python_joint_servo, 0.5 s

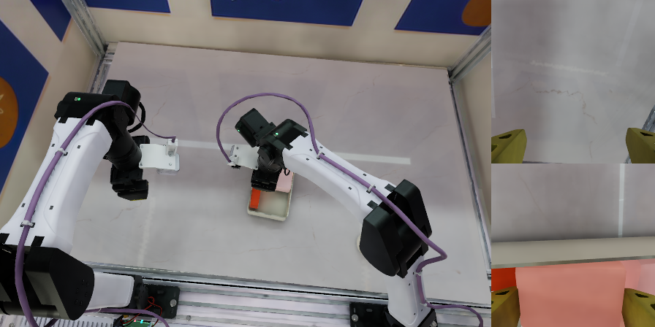R joints 45 129 107 -60 5 -38, 340 18 47, 15 5 -99, 98 -12 15, 65. L joints 0 90 81 -84 2 80, 258 302 157, -5 -2 -100, -98 -19 6, 71. Camera 40 59 802, 38 2 -92, 8 -100 1
right.servo_j([0.789, 2.243, 1.868, -1.051, 0.082, -0.660])
right.gripper.move(0.065)
left.servo_j([0.008, 1.568, 1.411, -1.460, 0.026, 1.403])
left.gripper.move(0.071)

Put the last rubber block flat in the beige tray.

right.servo_j([0.742, 2.140, 1.690, -0.858, -0.020, -0.721])
right.gripper.move(0.054)
left.gripper.move(0.072)
